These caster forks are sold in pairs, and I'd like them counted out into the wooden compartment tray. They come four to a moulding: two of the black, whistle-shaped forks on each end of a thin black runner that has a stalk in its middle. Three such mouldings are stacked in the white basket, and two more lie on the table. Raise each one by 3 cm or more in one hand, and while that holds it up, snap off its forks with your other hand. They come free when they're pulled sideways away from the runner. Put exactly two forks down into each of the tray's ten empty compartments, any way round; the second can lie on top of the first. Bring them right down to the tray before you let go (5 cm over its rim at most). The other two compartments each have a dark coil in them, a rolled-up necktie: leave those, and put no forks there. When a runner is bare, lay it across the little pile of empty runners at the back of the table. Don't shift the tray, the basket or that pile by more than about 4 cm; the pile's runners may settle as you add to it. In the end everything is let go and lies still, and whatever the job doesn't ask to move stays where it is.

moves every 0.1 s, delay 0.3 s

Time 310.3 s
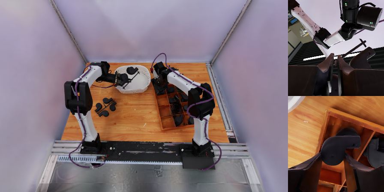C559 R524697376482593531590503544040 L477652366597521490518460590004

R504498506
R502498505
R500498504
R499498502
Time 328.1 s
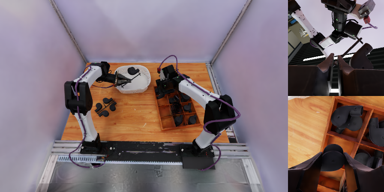C559 R527687366469584545591512540040 L477652366597521490518460590004

R512522496497500496490
R511523494496500496490
R511521494496500496490
R511518494497500497490
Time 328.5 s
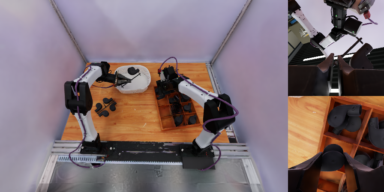C559 R528690367470584545591512539040 L477652366597521490518460590004

R511516493497500497490
R510514493497500497490
R510513493497500497490
R509512493497500497490
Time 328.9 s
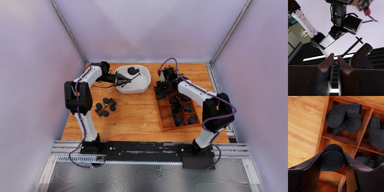C559 R528692367470585544591512539040 L477652366597521490518460590004

R509511493497500497490
R506507495498500498490
R503504497
R501502498
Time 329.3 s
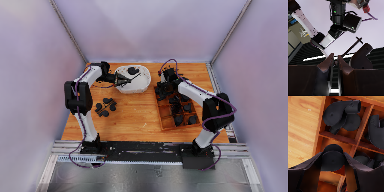C559 R529694366471585543592511539040 L477652366597521490518460590004

hold
hold
hold
R500503499
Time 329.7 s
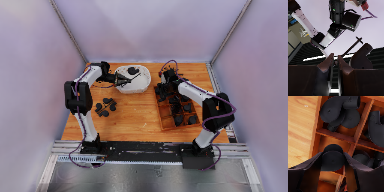C559 R530695365472586542591511539040 L477652366597521490518460590004

R499506499
R500516500
R499523501
R498519502501500500514
R498510504501500500510
R497500506503500501510
R497497507503500501500
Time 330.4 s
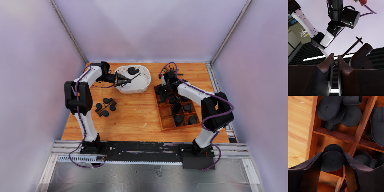C559 R531700364473587540592511539040 L477652366597521490518460590004

R498497506
R499497504
R498480504
R498463503502500500500
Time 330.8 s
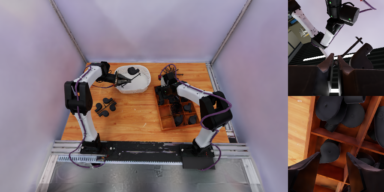C559 R530702364472587540591511539050 L477652366597521490518460590004

R490441504505498503500
R483424503509496505500
R475415500512493508517
R469411497514491510517
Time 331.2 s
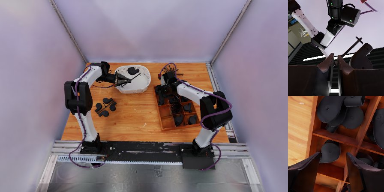C559 R530699365472587541591511539050 L477652366597521490518460590004

R463414495515489511513
R461418494514488512500
R460420494514488512500
R459418494515487513500
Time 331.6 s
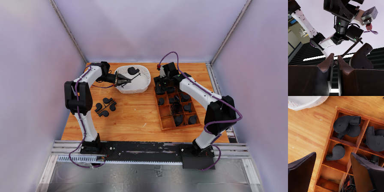C559 R524678370465579551589512544066 L477652366597521490518460590004

R458416494517487514500
R458416494517487514500
R456417495518487515500
R454418497519486515500
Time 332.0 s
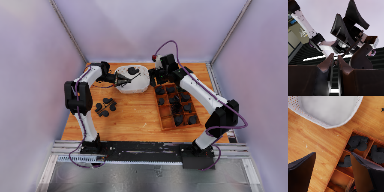C559 R512658372452567557583513554066 L477652366597521490518460590004

R447428501519486515500
R440437507519485515500
R448463508514488511500
R462481506509492508500
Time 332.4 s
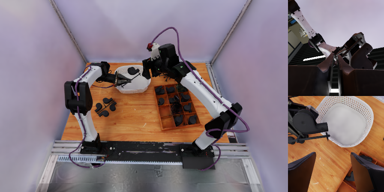C559 R500635372438549561575513565066 L477652366597521490518460590004

R476492503506495505500
R482490502505496505500
R483491501505496505500
R483494500504496504500
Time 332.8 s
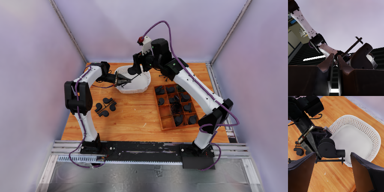C559 R487627376429537560567511573066 L477652366597521490518460590004

R483497499503497503500
R483499499503497503500
R485499498503497503500
R488498498502497502500
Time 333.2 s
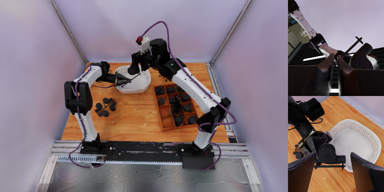C559 R485627378428533561567511574066 L477652366597521490518460590004

R491498498502498502500
R492497497501498502500
R492496497502498502500
R493496496501498502500
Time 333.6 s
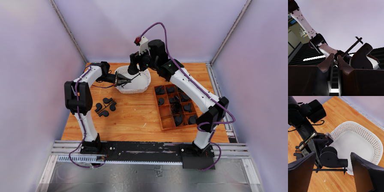C559 R482628378427532560566510575066 L477652366597521490518460590004

R493497497
R495499497
R498500498
R499500499
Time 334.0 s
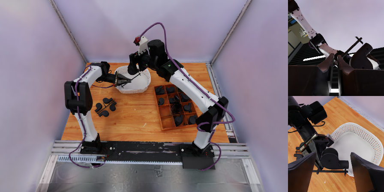C559 R481627378426531560565510575066 L477652366597521490518460590004

hold
hold
R498508498
R496514497498501500500
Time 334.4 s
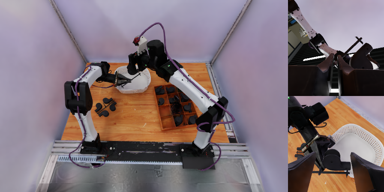C559 R480626377425530560564510576066 L477652366597521490518460590004

R495518496
R496512496498501501500
R497504498
R499499499500502503500
R499498499500503503500
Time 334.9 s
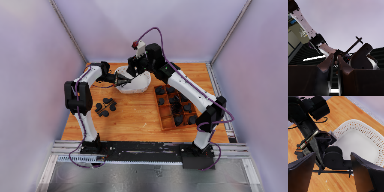C559 R479633376425533557564511576066 L477652366597521490518460590004

R500497498500503502500
R502497500500503502500
R505497503501503502500
R506495504501503502500
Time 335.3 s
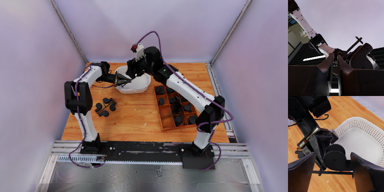C559 R477636376425534557563513576066 L477652366597521490518460590004

R506495503501503501500
R506494501
R506494501
R507494502
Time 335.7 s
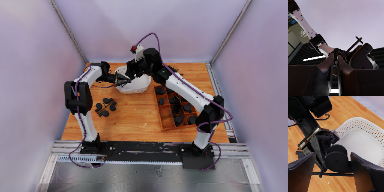C559 R477637376424533557563513576066 L477652366597521490518460590004

R507494502
R506494501
R505494500
R504495499
R504495499
R503495498
R502495498
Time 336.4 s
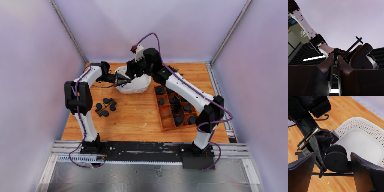C559 R477637376425533558564514576066 L477652366597521490518460590004

R502495498
R501497498
hold
hold
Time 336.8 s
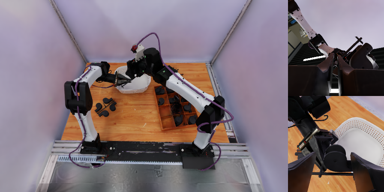C559 R477636376426532558565513575066 L477652366597521490518460590004

R500502500
hold
hold
hold
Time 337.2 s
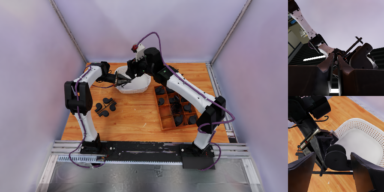C559 R478636375425532559565513575066 L477652366597521490518460590004

hold
R501501502500500500485
R503501504500500500485
R503501504500500500460
R502501504500500500460
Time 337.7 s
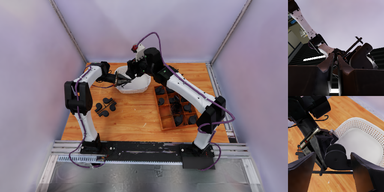C559 R478636375426532558565513575065 L477652366597521490518460590004

R501501503500499500460
R499501500500498500460
R499501501500499500460
R499501501500499500460
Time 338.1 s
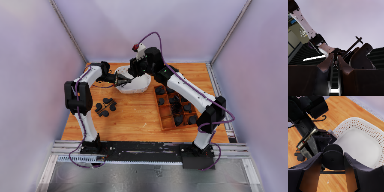C559 R479636376427533560566514574040 L477652366597521490518460590004

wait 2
R498491511
R497482520
R495469533
R494458545503500501490 L500502499
R497463539505501502490 L500506498501501503496
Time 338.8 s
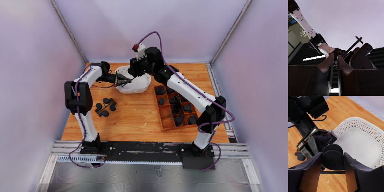C559 R479636377426534558565514574040 L477652366597520490518460590004

R504470533508503504490 L502510495502502505496
R512483523508505502490 L504511494502503505496
R504496510504503500490 L501508497500501503496
R497497503504501500490 L499505500
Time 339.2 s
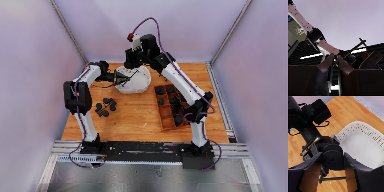C559 R475628384424536554562518576040 L476650367598518491515460590004

R497497503504501500490 L498503502
R497497503503501500490 L499502501
R497498502 L499502501
R497499501
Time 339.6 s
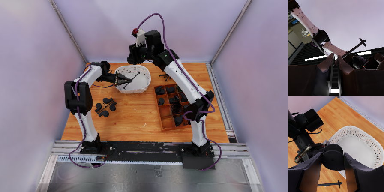C559 R479626388425534557565516575040 L477652366597521489519458589004

R497500500
R497500500
hold
hold
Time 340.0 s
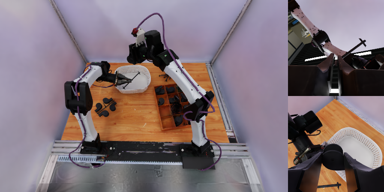C559 R478625389426533559565514574040 L477652366597521489519458589004

hold
hold
hold
hold
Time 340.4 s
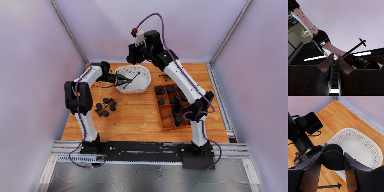C559 R478625389426533559565514574040 L477652366597521489519460590004

R500502501
R500503501
R500503501
hold
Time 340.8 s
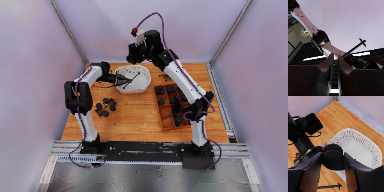C559 R478624389426532559565514575040 L477652366597521489519460590004

hold
hold
hold
R511488492
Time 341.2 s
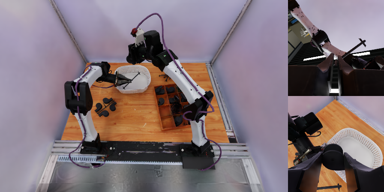C559 R478625389426533559565514574040 L477652366597521489519460590004

R522478484
R533476476499498498490
R542473467499497496490
R549471464500496495490
R549489464498493491490
R543511466496491487490
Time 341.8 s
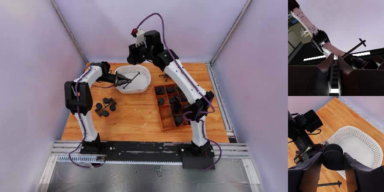C559 R480625387426535558565514575040 L477652366597521489519460590004

R537531469493489484490
R533545472491488482490
R531548473492488482490
R530542473493488483490
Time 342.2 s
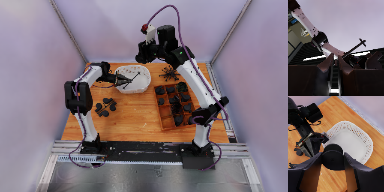C559 R492618380426538556563509577040 L477652366597521489519460590004

R530538472494488484490
R529534473496487485490
R529535473495487486490
R528538474494487485490
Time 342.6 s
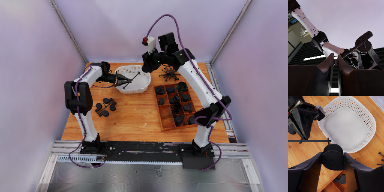C559 R499634376430555545557506582040 L477652366597521489518460590004

R527539474494487485490
R526540474494488485490
R527543474493488485490
R528542475493489485490
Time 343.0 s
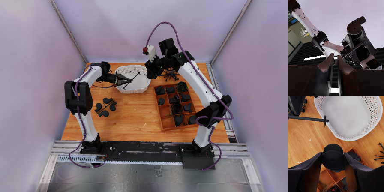C559 R505645373434566536549501587040 L477652366597521489518460590004

R529541477494489485490
R530542478494489484490
R530545478494490483490
R530546478493490483490
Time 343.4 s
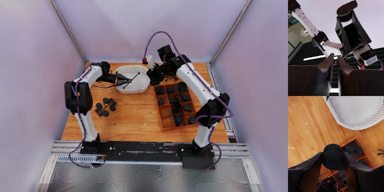C559 R510658369440576526539500592040 L477652366597521489518460590004

R526536481494493487490
R524537482494493487490
R524542482493493487490
R525547481492493486490
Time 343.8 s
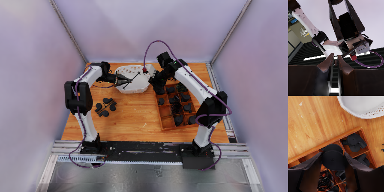C559 R515670366449584518530498595040 L477652366597521489518460590004

R522541484493494488490
R517538488494495490490
R514534490495496493490
R512533490495497494490
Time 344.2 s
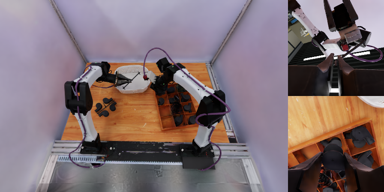C559 R520679363457589512524498597040 L477652366597521489518460590004

R511531489495498495490
R511527489495498495490
R510523489495498496490
R510521489495499496490
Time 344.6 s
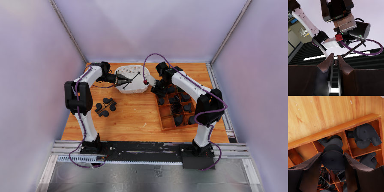C559 R522687362461592510520498598040 L477652366597521489518460590004

R510521488495499496490
R510522487495499496490
R510522486494499496490
R510519487494499496490
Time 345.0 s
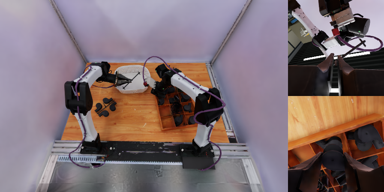C559 R523690362463592510519497598040 L477652366597521489518460590004

R509515487494499496490
R509513487494499497490
R509512486494499497490
R509512486494500497490
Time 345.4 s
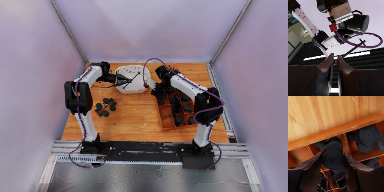C559 R523693362463593510518497598040 L477652366597521489518460590004

R509512486494500497490
R508510487494500497490
R506506491496500498490
R505503493497500498490
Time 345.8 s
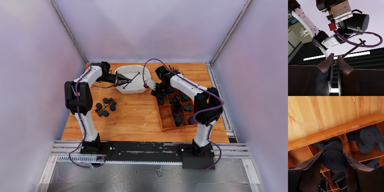C559 R523694362464593509518497598040 L477652366597521489518460590004

R504502494
R503501496
R502500498
hold
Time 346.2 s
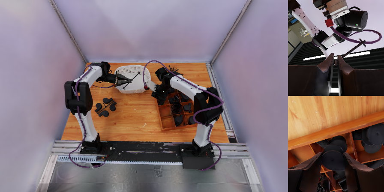C559 R524696360465594506517500598040 L477652366597521489518460590004

hold
hold
hold
R498501501
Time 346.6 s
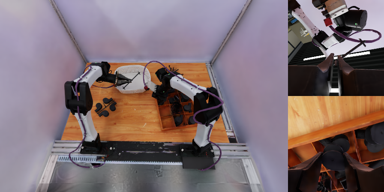C559 R525696359466594505518501598040 L477652366597521489518460590004

R496503500
R496508500
R496513500
R495512501501500501514
R494507503502500502510
R493502506503500502510
R493499506503500502500
R493499506503500502500
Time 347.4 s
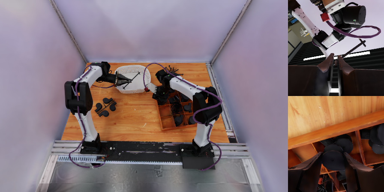C559 R526699357468595503518503598045 L477652366597521489518460590004

R493499506503500502500
R493484505 L502504504505502504497
R495469503 L504509508509503508497
R496467503 L504509509510503508497
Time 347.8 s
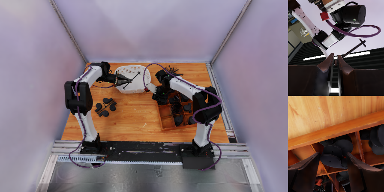C559 R526700358467594504518502598051 L477652366597521489518460590004

R495456504502497502500 L505510509514504511497
R495452502502494503500 L507511507516505513497
R494446501503492504500 L508513509518506514497
R495458498502493504500 L506511506514505512497
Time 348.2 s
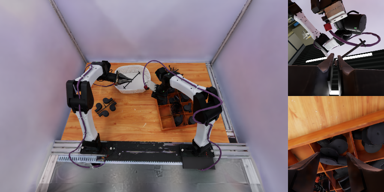C559 R524695360466594506518500598050 L477654368597524490520457588004

R493459497502489505500 L508513506514505513497
R491457498503486506500 L508515507516506515497
R488452502505484508500 L509514509517506515497
R484450505506482509500 L509516512520507517497
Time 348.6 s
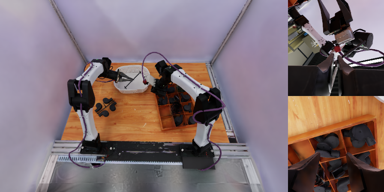C559 R522684364464593509513496599051 L478657372594533491526449582004

R484456503505480509500 L509519513521507518497
R488468500502483507500 L507517511518506516497
R487471501503481508500 L507518512520506517497
R487472503503479508500 L508520515522507519497
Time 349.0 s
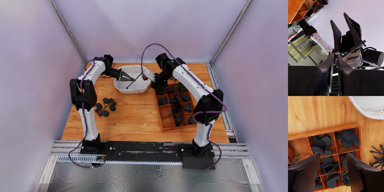C559 R519670367456589512501487599051 L480660375590544491535442574004

R484473508506477510500 L509521520527508521497
R482475509507475511500 L510522523529508522497
R483486506507474511500 L509523524530508522497
R481491507507474512500 L507523526530508522497
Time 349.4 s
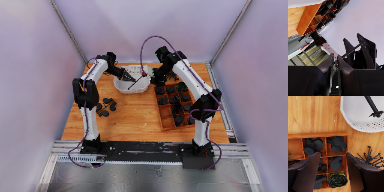C559 R514661372449585510485480597051 L482665378583556494546439564004

R481500507508474513500 L506522528531508522497
R480503509509474513500 L506520530531507521497
R478508513510474514500 L505517528529507520497
R475512518511474515500 L505514529528506518497
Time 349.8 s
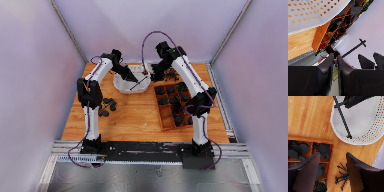C559 R509658377440580505467470589050 L485672382572570500561436547004

R476519521510478514500 L503508525522504514497
R479518520508484512500 L501503521517503510497
R483514517507488510500 L500498517513502507497
R486509514506491509500 L500496515511501505497
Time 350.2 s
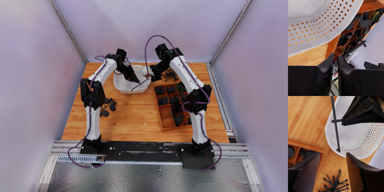C559 R504665381433574495451461578051 L487678386561579509573439531004

R489503510504494508500 L501494514511501504497
R491501508503496507500 L501494513510501503497
R493500506502497506500 L502493511509501503497
R494501505501498505500 L502494508507501502497
